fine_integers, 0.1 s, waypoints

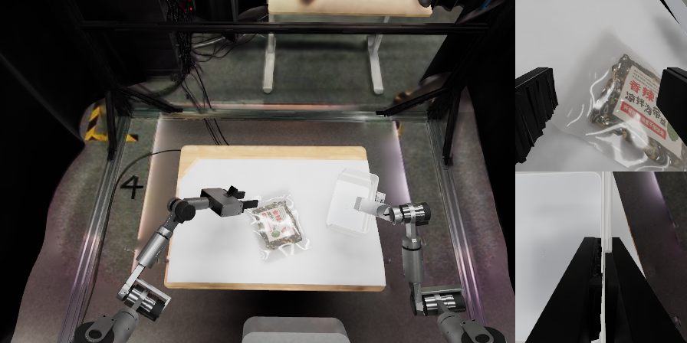R 518 -330 126, 43 -8 -90, -29 -95 -6, 2. L 562 107 85, 32 -74 -59, -62 -64 46, 70. Camera 56 42 1292, 46 2 -89, 1 -100 -2
51800,-33019,12565,30134,-4751,7074,231,56227,10673,8537,22213,-6329,7481,7038

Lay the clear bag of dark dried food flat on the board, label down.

51654,-32662,12421,30130,-4757,7052,0,58266,7700,7537,21441,-6899,8106,7120
